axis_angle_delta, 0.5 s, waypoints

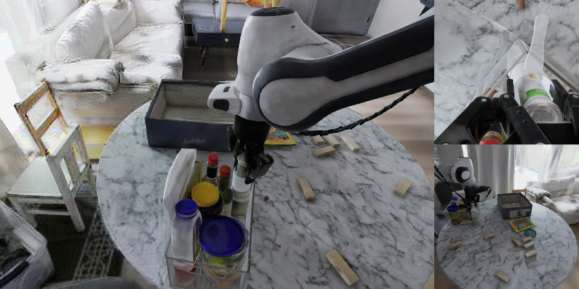R 667 110 148, 0 1 -100, -99 17 0, 46. Camera 370 459 596, 58 -51 -63, -62 -78 6

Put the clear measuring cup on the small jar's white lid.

position: 0.0 0.0 0.2; rotation: -0.13 -0.28 -0.95 0.4; gripper: 0.5
